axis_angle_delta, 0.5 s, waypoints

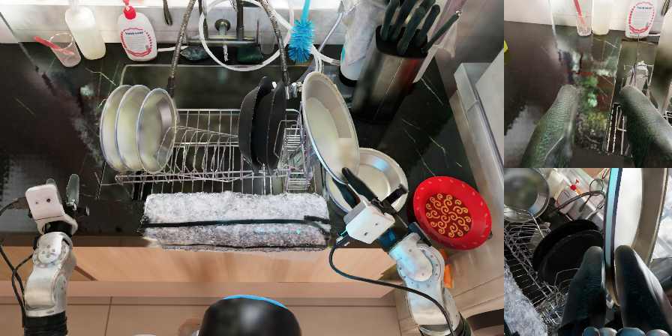R 302 -116 303, 76 65 -1, 50 -58 64, 6. L 300 412 152, 91 36 -19, 36 -93 -3, 30. Camera -5 -7 864, 48 6 -88, 13 -99 1

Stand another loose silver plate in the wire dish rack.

right position: 7.8 17.4 2.3; rotation: 0.85 0.50 -0.13 35.7; gripper: 0.0
left gripper: 3.1
